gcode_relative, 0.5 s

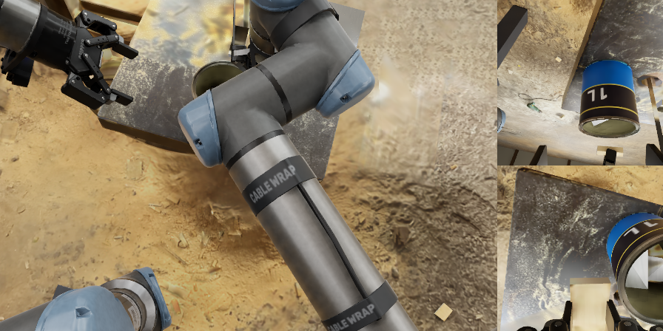R 539 64 813, 11 -2 -99, -26 97 -5, 33. L 441 274 858, 8 -74 -66, 94 27 -19, 88. Camera 167 28 1586, 25 4 -97, 28 -96 4

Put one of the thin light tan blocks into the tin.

T1 G91 G1 X-30.4 Y56.5 Z2.1 A1.2 B-1.5 C-0.5 S0.0
